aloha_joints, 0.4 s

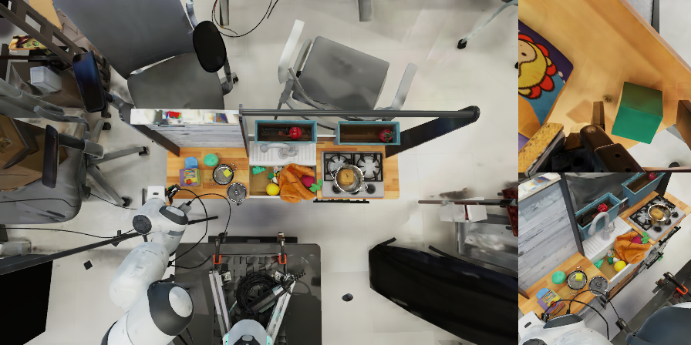R joints 47 63 -14 -101 -24 181 21, 544 389 142, 35 5 -94, -68 70 -21, 55. Camera 528 -16 1308, 10 0 -99, 4 -100 0
[0.826, 1.102, -0.238, -1.760, -0.416, 3.151, 0.361, 0.62]

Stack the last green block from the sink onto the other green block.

[0.835, 1.063, -0.244, -1.800, -0.420, 3.148, 0.362, 0.61]
